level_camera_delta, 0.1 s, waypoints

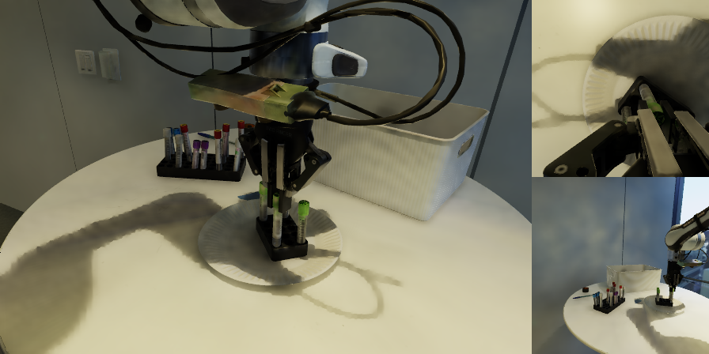R 25 245 433, 0 100 -1, -78 0 63, 15. Camera 346, 1 44 90, 100 -3 0

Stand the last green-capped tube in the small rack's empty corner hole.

R500507500500500500485
